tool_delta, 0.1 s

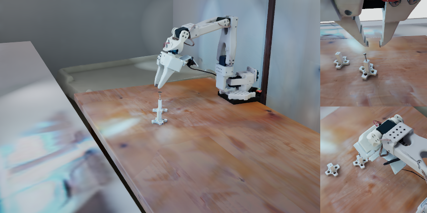R -5 329 1088, -39 90 -17, -39 0 92, 20. Camera 409, 0 35 94, 100 0 0

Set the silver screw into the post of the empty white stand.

R498500501500500500499
